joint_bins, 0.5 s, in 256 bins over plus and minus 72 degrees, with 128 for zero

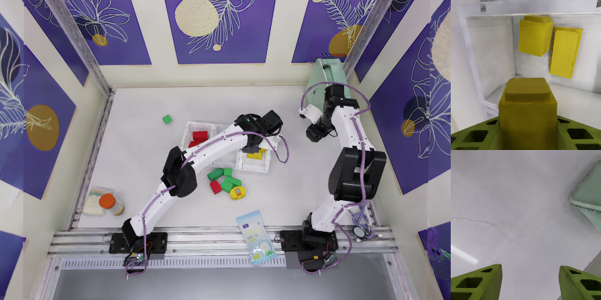R joints -9 99 84 -57 0 -50, 381 -372 135, 29 -5 -96, 63 -75 23, 40. L joints -56 139 137 -69 -21 47, 354 -113 120, 46 -5 -88, -88 13 -47, 29. Camera -164 -11 946, 50 0 -86, -1 -100 -1

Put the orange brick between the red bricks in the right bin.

128 128 128 128 128 128 111 132 132 125 139 129 132 48
